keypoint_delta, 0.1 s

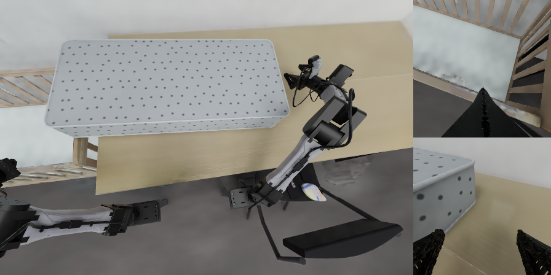R 455 622 541, -53 32 79, 83 -1 56, 94. L -669 650 100, -29 73 62, 90 -2 44, 0. Camera 711, 6 95 31, 100 -7 0

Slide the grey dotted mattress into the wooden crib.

R486517536496504491494513494 L499499500499498501499498501
